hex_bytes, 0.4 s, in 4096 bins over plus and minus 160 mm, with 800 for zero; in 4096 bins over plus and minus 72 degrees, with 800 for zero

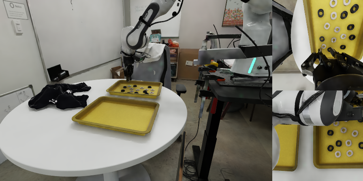R -53 287 972, -1 100 -1, -33 -1 -94, 39. Camera 342, 0 36 93, 100 1 0

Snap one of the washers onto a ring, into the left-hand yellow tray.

7F681986F7FE8016A68CB
